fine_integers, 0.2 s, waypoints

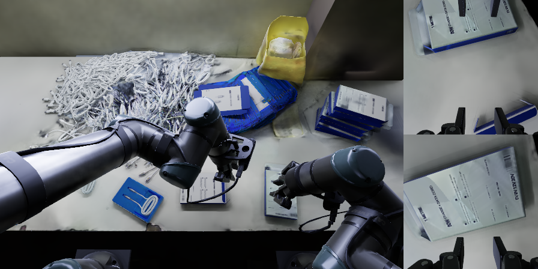R 249 -223 81, 9 21 -97, -92 40 0, 35. L 301 -95 79, -15 -34 -93, -92 39 1, 35. Camera 69 -1 768, 47 1 -88, 1 -100 -1
24873,-22331,8071,-16128,24641,1823,3539,30116,-9526,7897,15553,-23354,2938,3493

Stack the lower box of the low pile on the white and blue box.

24260,-31027,8398,-19233,22539,2167,3481,26669,-16502,8349,18367,-21533,3517,3473
